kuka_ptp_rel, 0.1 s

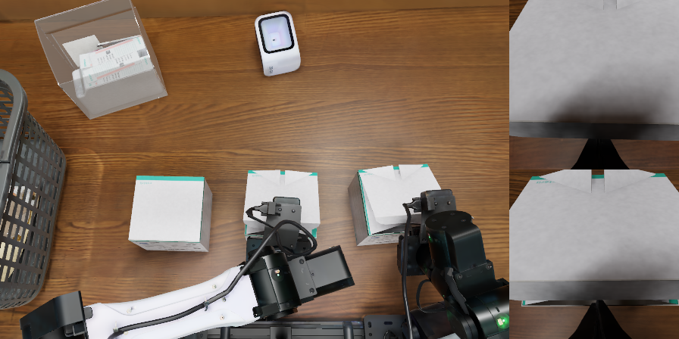R joints 17 32 36 -62 6 12, 172 -221 168, 59 4 -81, 6 -100 -1, 0. L joints -73 83 58 -56 -34 -66, 168 14 151, 57 1 -82, -6 -100 -5, 0. Camera 30 24 915, 33 3 -94, -1 -100 -4

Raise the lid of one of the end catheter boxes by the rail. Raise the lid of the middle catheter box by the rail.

R: PTP_REL {A1 -0.72, A2 1.28, A3 1.42, A4 1.38, A5 0.16, A6 -0.69}
L: PTP_REL {A1 0.93, A2 -0.75, A3 1.40, A4 -0.16, A5 -2.23, A6 1.67}
